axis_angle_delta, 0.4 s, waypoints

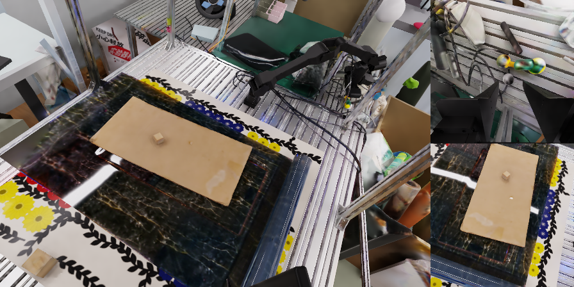R -385 388 29, -27 8 -96, 89 39 -22, 43. Camera 891 190 797, -57 -21 -79, -50 86 13

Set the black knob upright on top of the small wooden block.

position: -1.2 -0.9 -5.5; rotation: -0.64 -0.32 0.70 0.2; gripper: 4.4
